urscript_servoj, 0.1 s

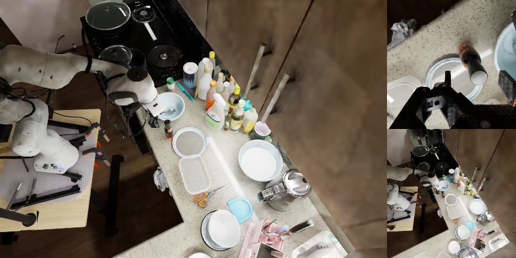R joints 2 -6 4 -134 1 135 17, 520 56 154, 10 1 -99, 17 98 3, 67. Camera 620 -546 1185, 5 46 -88, 100 -9 2
servoj([0.0312, -0.1101, 0.0733, -2.3329, 0.0180, 2.3485, 0.2929])
rq_move(62)

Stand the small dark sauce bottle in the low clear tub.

servoj([0.0363, -0.0523, 0.0857, -2.2732, -0.0140, 2.3457, 0.3315])
rq_move(63)
